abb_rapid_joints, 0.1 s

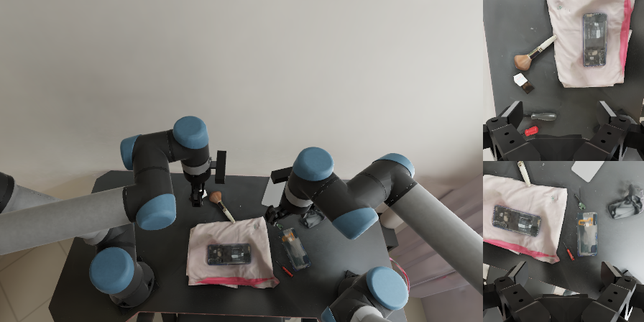R joints -204 -117 116 -89 -89 19, 149 -104 312, 0 2 -100, 34 -94 -2, 85. L joints -204 -116 116 -89 -89 17, 226 162 301, 0 2 -100, -100 -3 0, 85. Camera -177 32 1065, 57 1 -82, 5 -100 2
T_ROB_R: MoveAbsJ [-203.7,-117.1,115.5,-89.3,-89.1,18.7], vmax, fine, tool0;
T_ROB_R: g_MoveTo 85.0;
T_ROB_L: MoveAbsJ [-203.8,-116.5,116.2,-88.7,-89.4,17.1], vmax, fine, tool0;
T_ROB_L: g_MoveTo 84.9;

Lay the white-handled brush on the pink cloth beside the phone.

T_ROB_L: MoveAbsJ [-203.1,-115.8,117.0,-90.3,-89.4,19.1], vmax, fine, tool0;
T_ROB_L: g_MoveTo 45.0;
